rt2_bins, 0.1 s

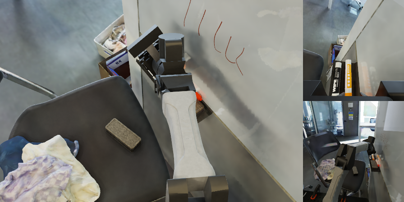R 531 -308 189, 80 -28 -53, -5 -91 40, 29. Camera 150 1 829, 40 -28 -87, -57 -82 0

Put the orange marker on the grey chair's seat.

0 128 128 128 128 128 128 155
